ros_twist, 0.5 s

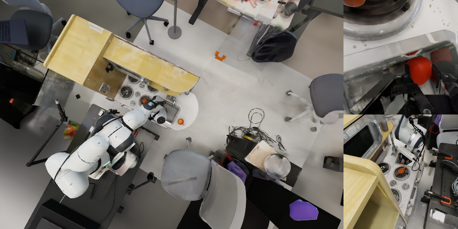R 620 -148 -44, 40 36 -84, 91 -26 32, 37. Camera 492 -351 1275, 7 4 -100, 49 -87 0

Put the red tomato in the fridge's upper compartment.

twist: {linear: {x: 0.000, y: 0.000, z: -0.001}, angular: {x: 0.00, y: -0.01, z: 0.01}}
gripper: {position: 0.000}
